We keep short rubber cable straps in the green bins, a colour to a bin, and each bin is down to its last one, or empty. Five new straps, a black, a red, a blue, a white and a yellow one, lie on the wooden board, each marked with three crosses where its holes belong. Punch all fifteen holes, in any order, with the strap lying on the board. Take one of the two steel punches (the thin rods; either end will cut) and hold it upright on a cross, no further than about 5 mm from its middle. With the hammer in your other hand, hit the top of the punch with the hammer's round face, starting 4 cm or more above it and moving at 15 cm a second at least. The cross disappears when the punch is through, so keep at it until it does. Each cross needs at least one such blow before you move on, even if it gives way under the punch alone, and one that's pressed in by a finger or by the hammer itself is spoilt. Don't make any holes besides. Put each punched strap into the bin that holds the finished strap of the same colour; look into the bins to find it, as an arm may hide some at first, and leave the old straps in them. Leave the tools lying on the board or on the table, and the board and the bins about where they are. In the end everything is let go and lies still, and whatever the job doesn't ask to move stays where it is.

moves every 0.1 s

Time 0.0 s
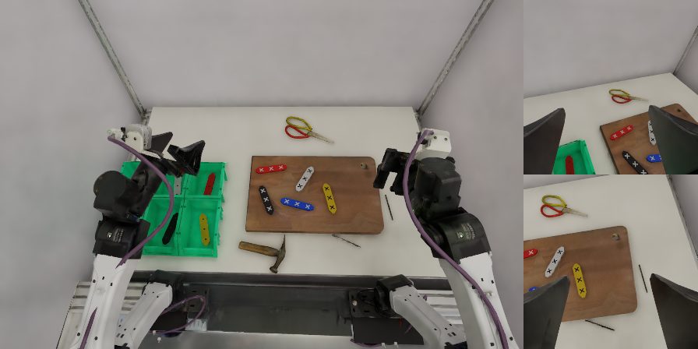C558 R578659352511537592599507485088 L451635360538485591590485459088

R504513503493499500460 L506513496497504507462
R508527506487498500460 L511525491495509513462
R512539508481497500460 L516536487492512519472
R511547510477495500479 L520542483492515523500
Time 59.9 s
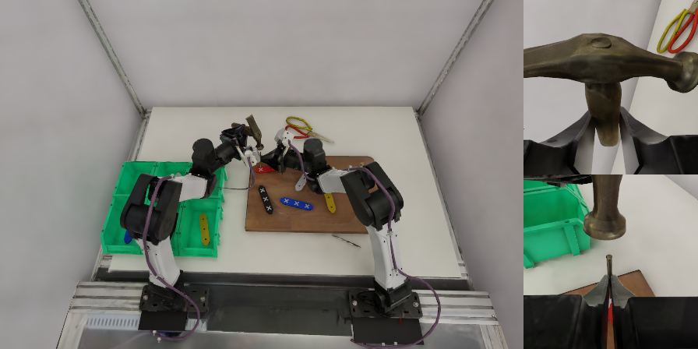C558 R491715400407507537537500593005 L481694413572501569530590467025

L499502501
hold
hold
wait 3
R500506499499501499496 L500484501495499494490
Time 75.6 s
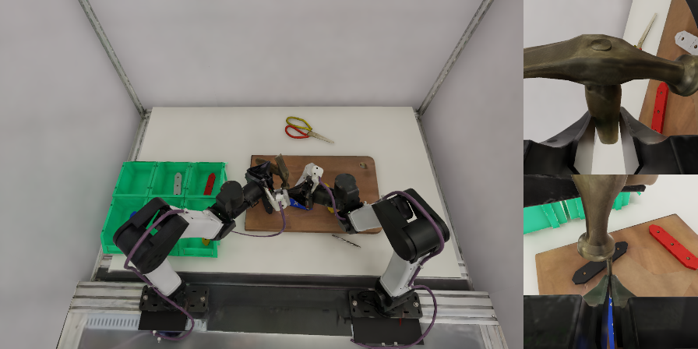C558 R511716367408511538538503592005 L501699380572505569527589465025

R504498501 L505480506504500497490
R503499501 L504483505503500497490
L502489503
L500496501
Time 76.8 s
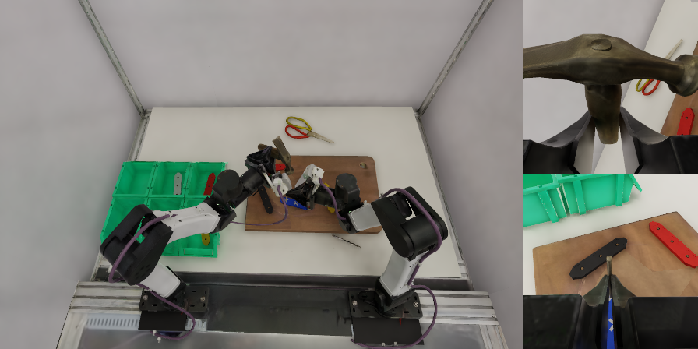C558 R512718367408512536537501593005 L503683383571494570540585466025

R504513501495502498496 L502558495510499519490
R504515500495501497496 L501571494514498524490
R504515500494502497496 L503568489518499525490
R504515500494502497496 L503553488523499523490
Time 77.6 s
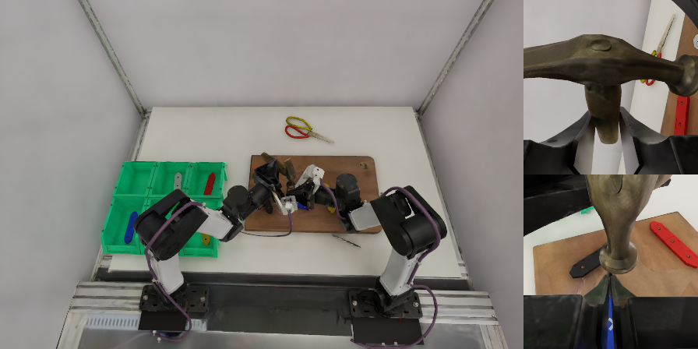C558 R512719367407511535536501593004 L506699381572496569520597484025

R499472502498502499497 L487465501481501489490
R508472500 L499481501482501492490
R514474500 L510497499485501496490
R518485499 L519517495488501501490
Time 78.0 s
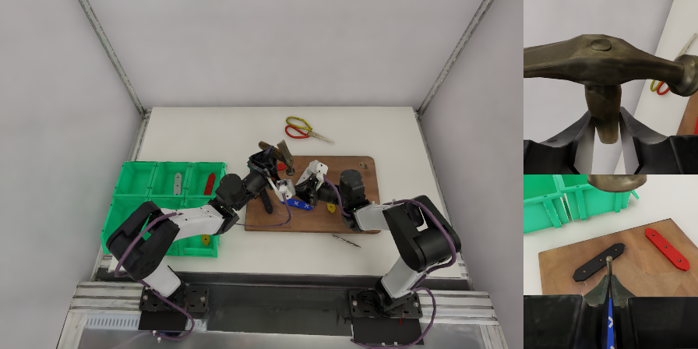C558 R515712368408511537538500593004 L505683382571492570534591476025

R514496497 L515530494489501505490
R509505493 L511532496491500505490
R506507491 L506529500493499504490
R505506493500499500497 L505526501495498503490
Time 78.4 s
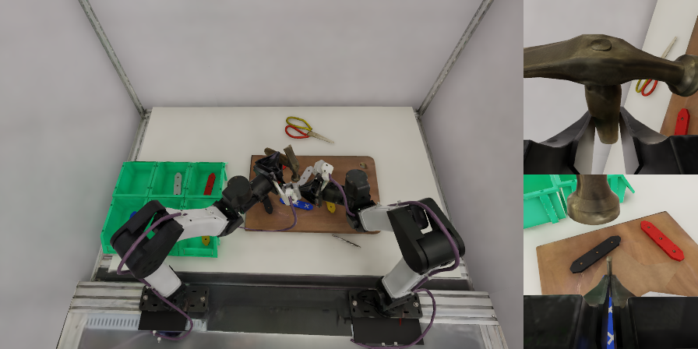C558 R518713367408513538538502592004 L509688380572498569532590470025

R506505495 L506523500496499503490
R505504496 L506519499498499502490
R504505497 L506515499
R504507497 L505513499
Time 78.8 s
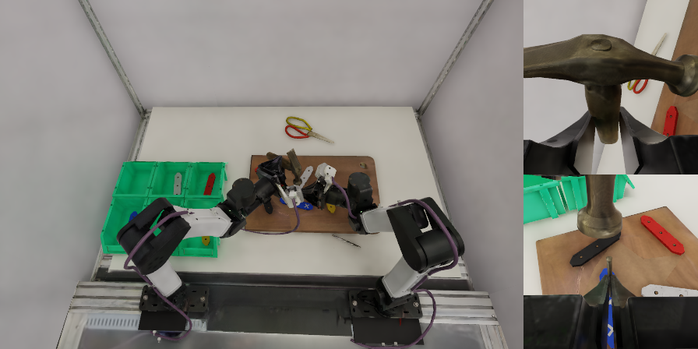C558 R520715366408512538538501592004 L510692380572501570530590468025

R502504498 L504510500
R501502498 L502507500
L500505500
L500504500
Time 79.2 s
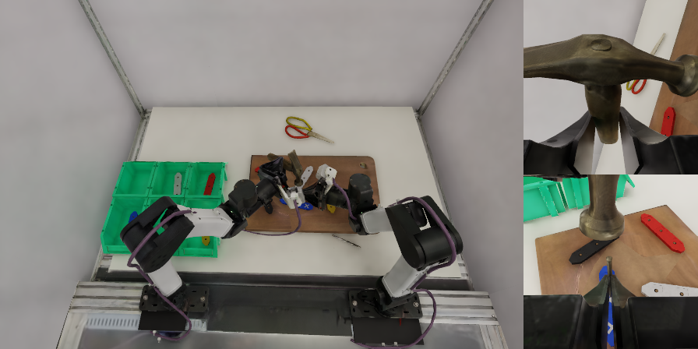C558 R521716366408512538538501592004 L511693380572501570530590468025

L500505500
L501506500
L501506500
L500506499
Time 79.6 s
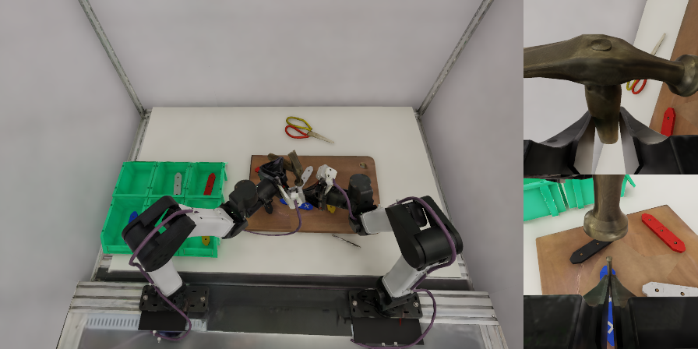C558 R521716366408512538538501592005 L511694380571500570530590468025

L500504499
hold
L499502499
L499503499
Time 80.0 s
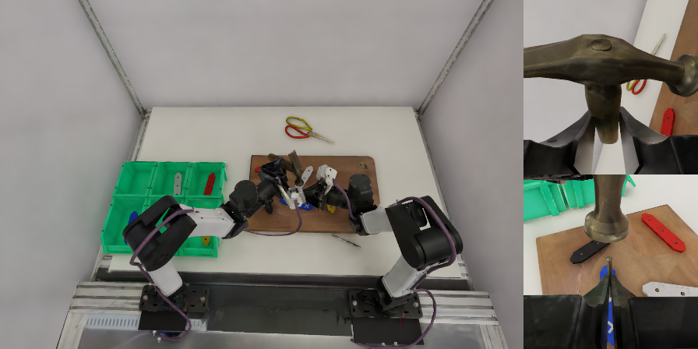C558 R521716366408512538538501592005 L511694380571500570531590469025

L499503499
L499503499
L499503499
L499503499
L499503499
L499503499
R501506499 L498489501493501496490
R502512499499499500496 L496474502487501490490
R502515498498499499496 L498488500493501496490
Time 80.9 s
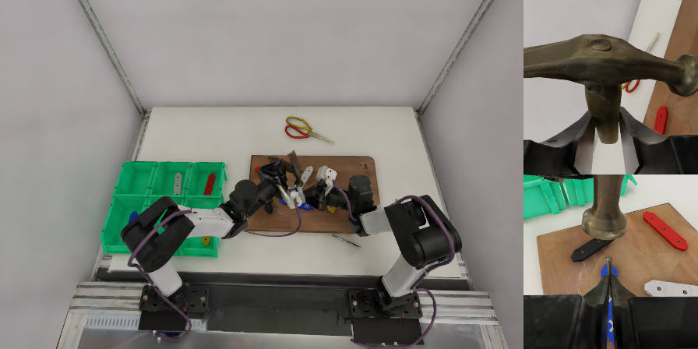C558 R521718365408512537537501593005 L511694379571503570532587463025

R503515499497500499496 L501499499504501503490
R504512500497500499496 L505516499514501510490
R505514499496501498496 L506534498519500517490
R504514500496501498496 L506544495521500520490
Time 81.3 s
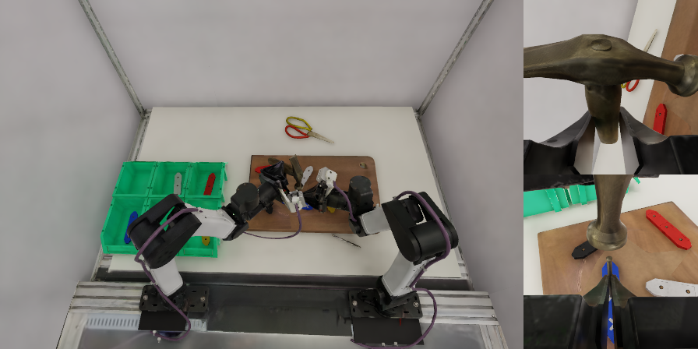C558 R521719365407512536536501593005 L512701379572504570525592469025

R504514500495502498496 L507540492524500521490
R503507501496502499496 L502505497515500510490
R502501501497502499497 L497495499501500505490
R501498501498502499497 L493491502491500503490
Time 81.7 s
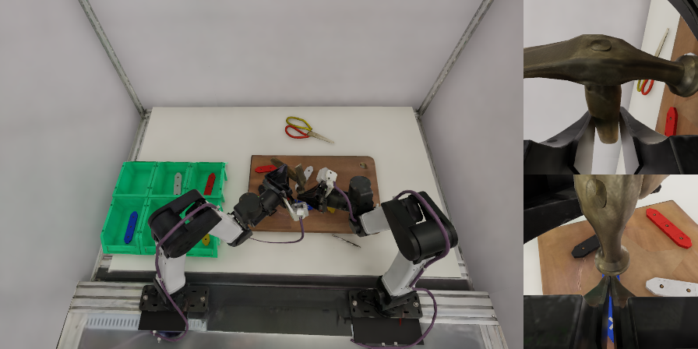C558 R521719365407512535536501593004 L514701378572496569521597484025

R500484502 L491475504484501497490
R499471502500502499497 L491458506481501489490
R508471501 L502464504484500489490
R514476501 L514474503489500491490
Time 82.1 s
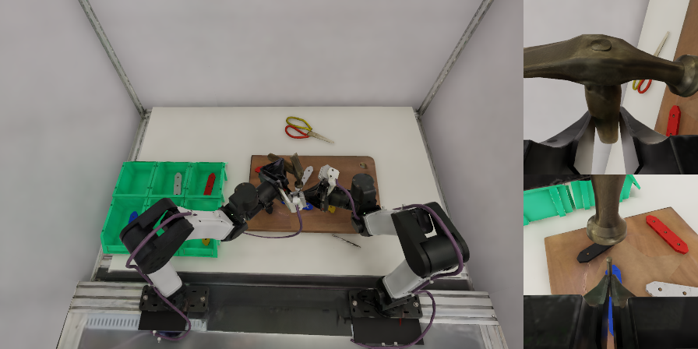C558 R522712364407511536536500593004 L512691378571498570528592473025

R518490501 L522491500493501496490
R515499500 L517505499494501500490
R510505497 L514510500495500501490
R506507495 L510508503497499500490
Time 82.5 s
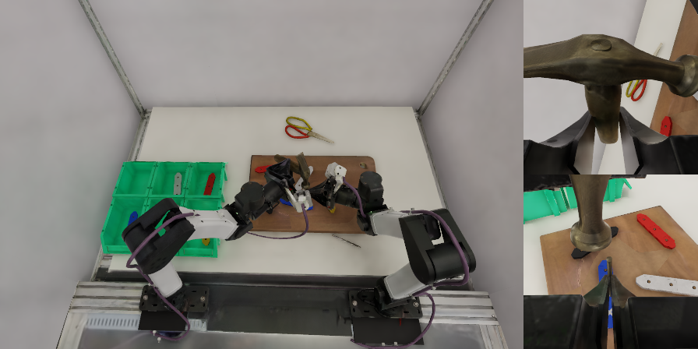C558 R527712364408512538538501592004 L516692376573501569529590468025

R506508495 L509504504
R506508497 L510501503
R506507499 L509496503500499497490
R506508499 L510492503501499496490
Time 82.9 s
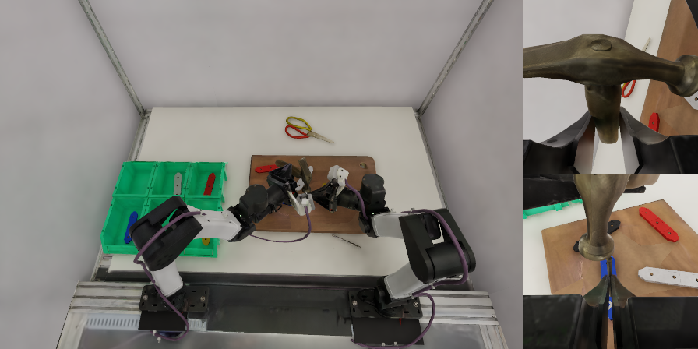C558 R528714363408513537538501593004 L517697376572505569526590466025

R505508499 L510490504502499495490
R503506499 L508487505502499495490
R502503500 L507485505502499495490
L506483505503500495490
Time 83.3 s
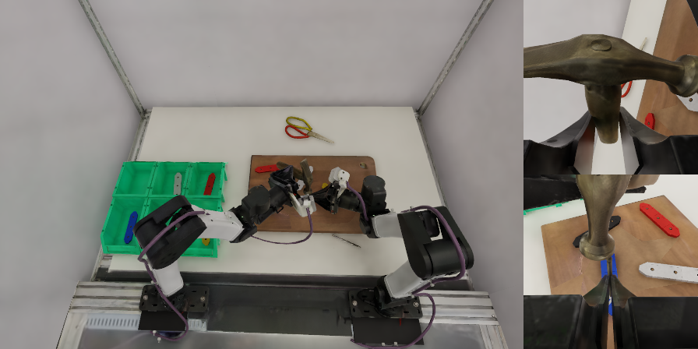C558 R529715363408513537538501593004 L518699376572506569526590465025

L506482505503500495490
L506482505503500495490
L506483505502500495490
L505485504502500496490
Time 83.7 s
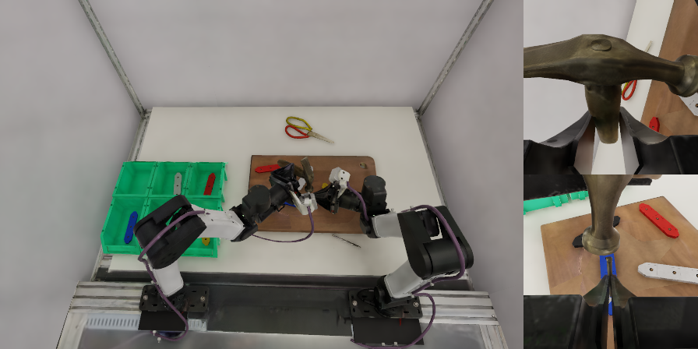C558 R529715363408512537537501593005 L519696377572503570528590467025

L503491502501500497490
L501497501
hold
hold
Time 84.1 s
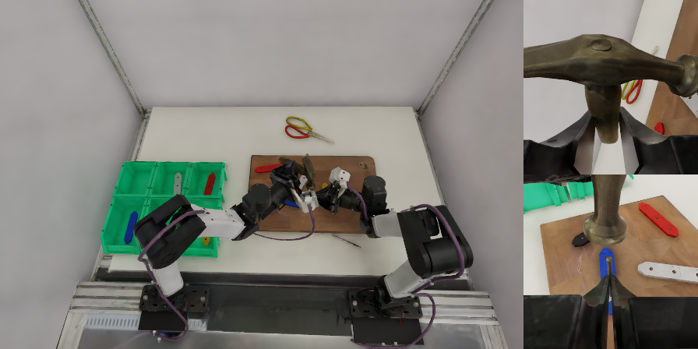C558 R530716363408512537537501593005 L520694377572501570530590468025

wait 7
R500506500 L498487501494500495490
R501513499499500500496 L496472502488500490490
R501512499 L496472502489500490490
R501510499498500500496 L496487498499500498490
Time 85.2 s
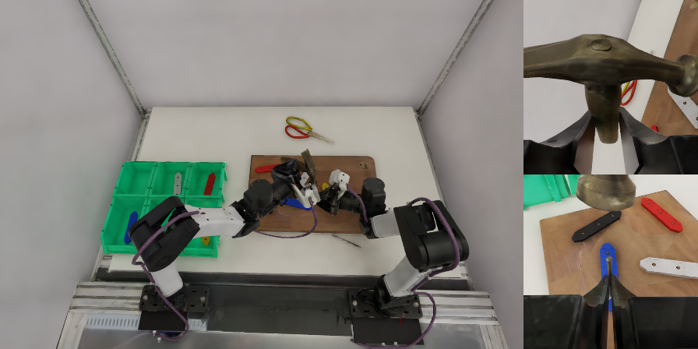C558 R530718362408512536537501593005 L521690377572502570536585461025

R502509499497501500496 L497510496509500507490
R503511499496501499496 L499536495515500516490
R504513499495502499496 L500551493519499521490
R503513499494502499496 L500557490521499524490
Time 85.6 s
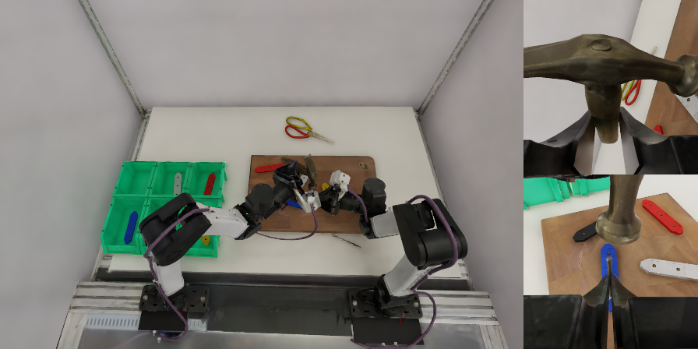C558 R530718362407511535535500594004 L522699377572503569526592469025

R503513499494502499496 L501549487524499523490
R502508499495503499496 L496508492516499510490
R501500500496503499497 L490494495503499505490
R500497500497503499497 L487491497492500503490
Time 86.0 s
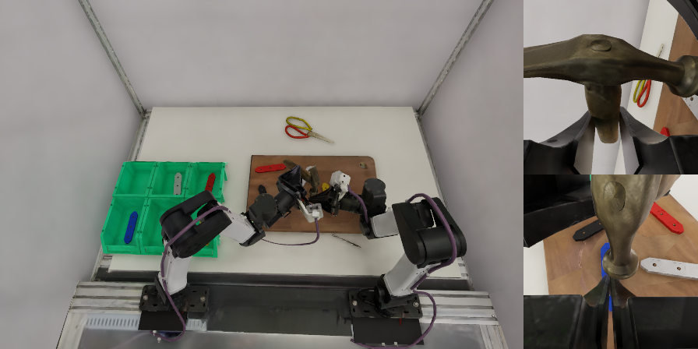C558 R530719362407511535535501594004 L524701376572496570521596483025

R499484501497503499497 L485475499486500497490
R498470501499502499497 L486459501482501489490
R497465497 L488463497485500490490
R497466494 L492471492489500493490
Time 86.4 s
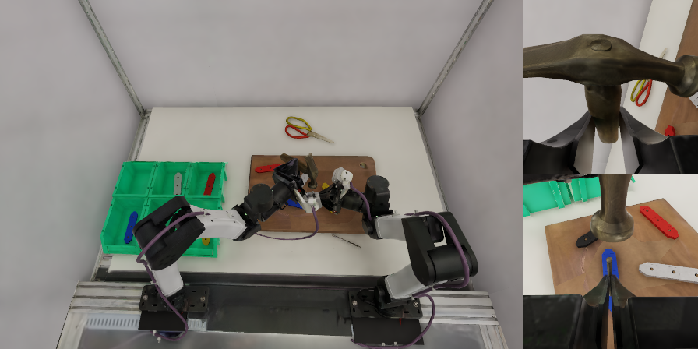C558 R531713361408512537537501593004 L521691376571498570528592474025

R497479493 L496487488493501498490
R496490492497501499497 L495501488494500502490
R495495492496501499497 L497502487496501503490
R495496491497501499497 L496498487497500502490
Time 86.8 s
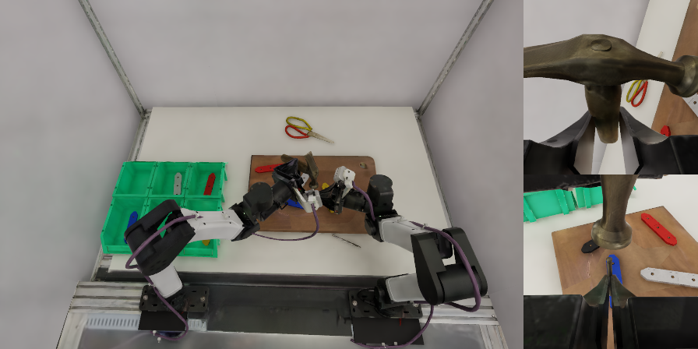C558 R530708359408511537537500593004 L521688374572501569530590468025

R496495490 L493494487
R496496491 L492492488
R497499493 L492495491
R497501496 L492499493
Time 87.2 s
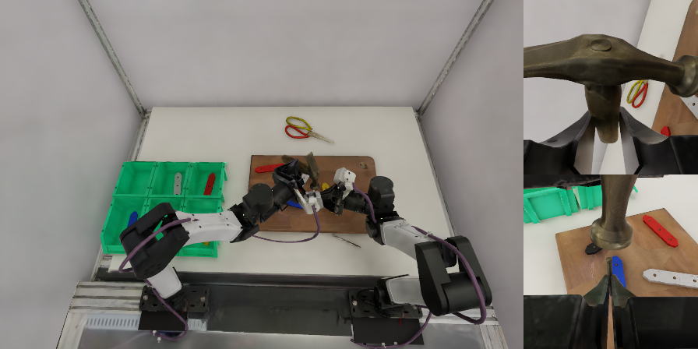C558 R530706357408511537537499593004 L521685372572500569531590468025

R497501497497501500496 L492502495
R497501497 L493503495
R497500497 L493502495
R497500497 L493502495
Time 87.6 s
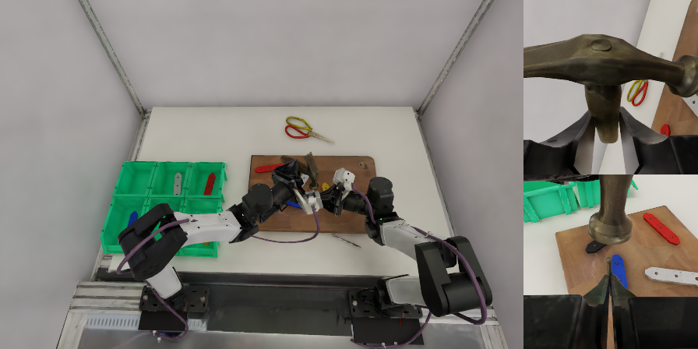C558 R530707357408512538538500593005 L521685372572501570530590468025

R498499499 L495503495
R499499500 L497504498
L500504499
L500503500
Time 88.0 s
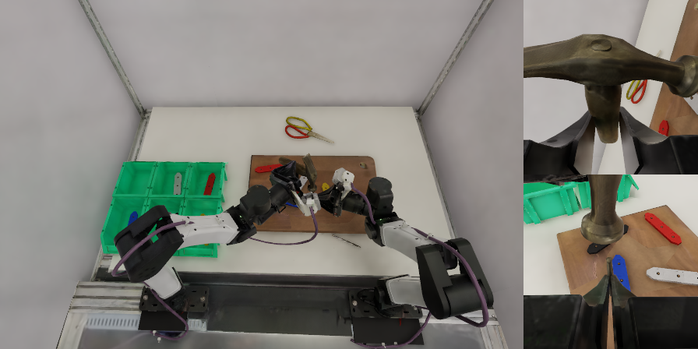C558 R530707357408512538538501592005 L519686371572501570530590468025

hold
hold
hold
R507498497499500499496 L494502493498500502490
R515498494498501498496 L487503486495500504490
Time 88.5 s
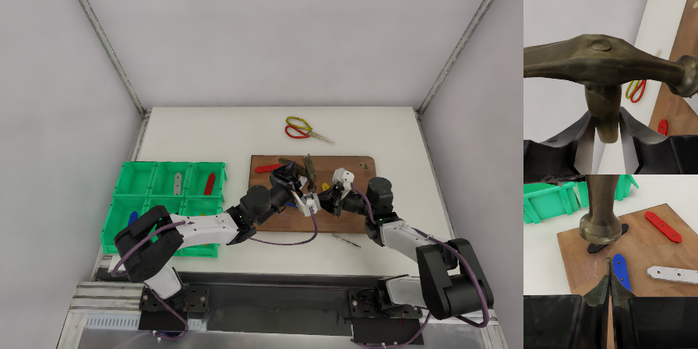C558 R530707356409513538539503592005 L519687370572503570529590467025

R519497494496503496496 L483505481492500507490
R520498494495503495496 L483503481490499509490
R519502495492503494496 L485506482489499510490
R519503498491504493496 L486515483487498513490
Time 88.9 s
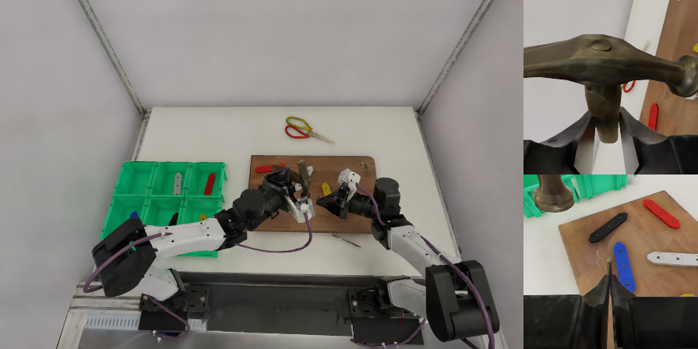C558 R534706354410518541542505591005 L514685364572510569525589461025

R521501501491504493496 L486521483485498515490
R522500501491505492496 L486521482484498516490
R524501503490506492496 L487517482485498515490
R525502503489507491496 L488510482485497514490
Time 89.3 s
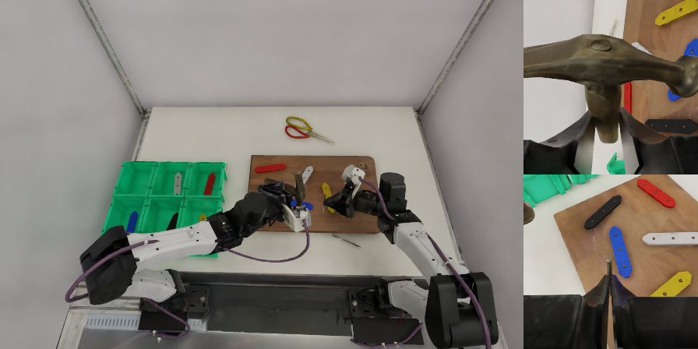C558 R539707354414528543547511588005 L510692358568531566512585448025

R528503504488508490496 L488507482486497513490
R530504505487508489496 L487508481485497514490
R533506506485509488496 L485510480485497515490
R535509506483510488496 L483512479484497516490
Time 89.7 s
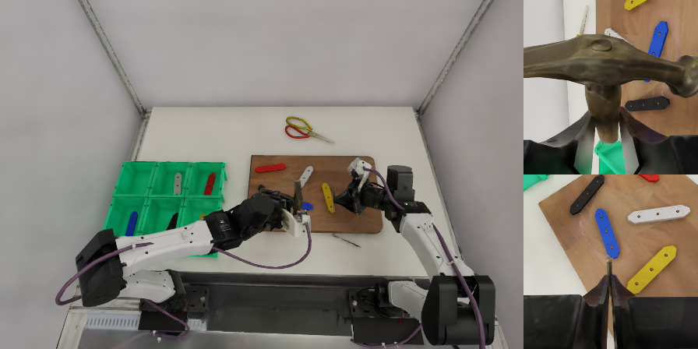C558 R548707356422542546556517581005 L507696350562550560501577436025

R538513506481511487496 L482513477483497517490
R541513505479511486496 L480514475482496517490
R542512506479512485496 L479515473481496518490
R543511506478512485496 L478518471480496520490
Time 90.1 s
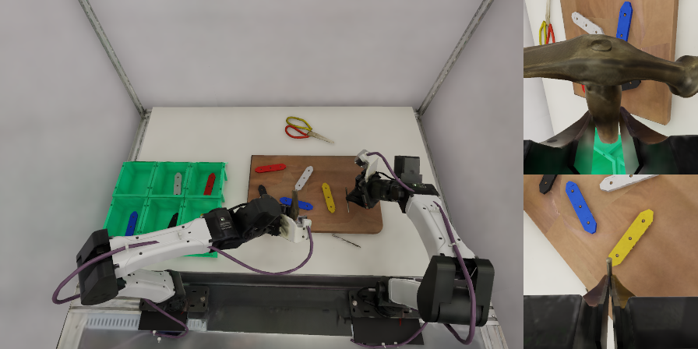C558 R557709359432558545567523571005 L503699344554565554494567426025

R543511504478512485496 L477522469479497522490
R544511503478512485496 L476527467477498524490
R545511502478512484496 L475531465476498525490
R545511502478512484496 L473533465475498526490
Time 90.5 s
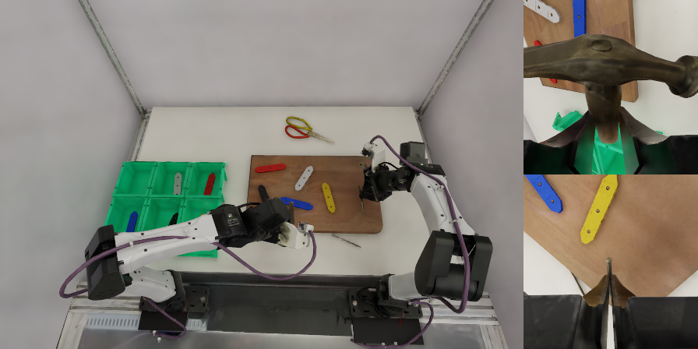C558 R570712362449577538579525556005 L498704335539583540485548414025

R545510502477512485496 L475535468475498525490
R546510502477513485496 L476537470475498526490
R546509501477514485496 L479540476475498526490
R545509499477514485496 L482541480475498526490
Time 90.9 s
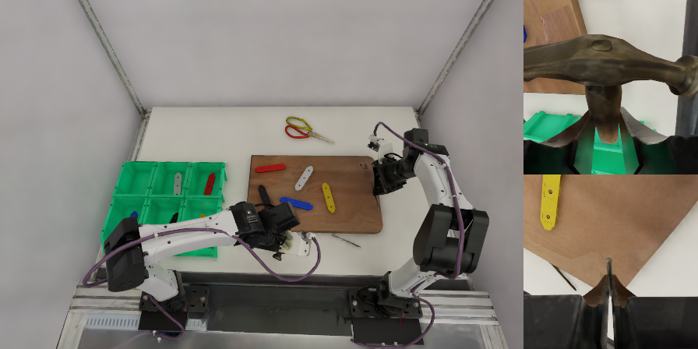C558 R582715365465590527588521542005 L495715328521595522478526406025

R545509498476515485496 L484542486476498524490
R544510498476515486496 L484542489477498522490
R542517497476516486496 L484542492482498517490
R538521495476515486496 L485541492487499512490
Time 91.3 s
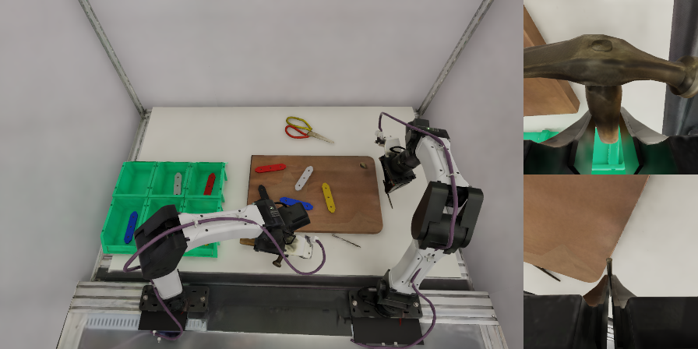C558 R593719368481597512595515527005 L494728326506600506478507403025

R527517492481512489496 L487529492491500508490
R521518491482511490496 L487520492493501507490
R517517491484511490496 L485513493494501508490
R514518494485511490496 L485510493494501508490
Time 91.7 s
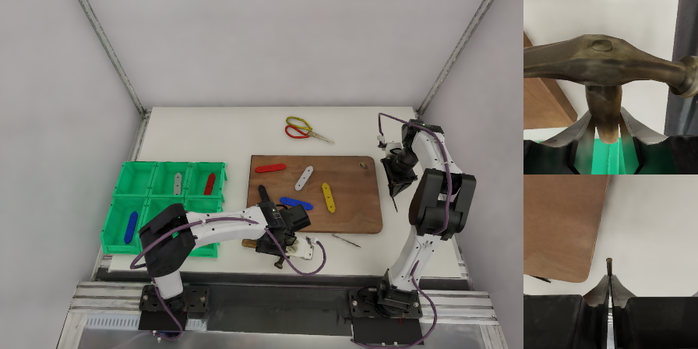C558 R598725368492600499598509515004 L495731326507600505478507403025

R511519495487509492496 L483510492494501509490
R508516494489507494496 L482510492493501510490
R505511495491505495496 L481509492494500510490
R503508496493504496496 L483506493495500508490
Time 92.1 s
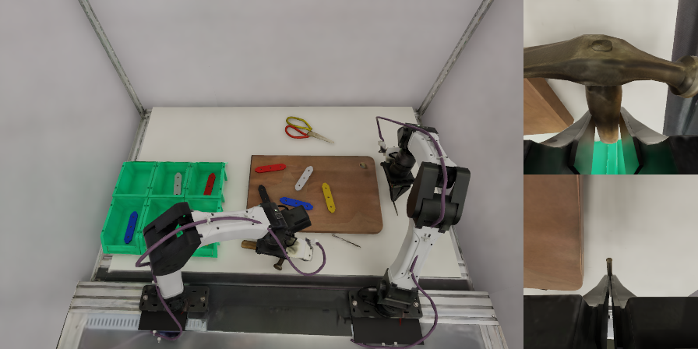C558 R600730367497600491600504508005 L494734326504600502478503402025

R502508497494503497496 L486501495496501506490
R502509496494503497496 L490499496498501504490
R503510497494502497496 L494498498
R503509497494502497496 L498499499
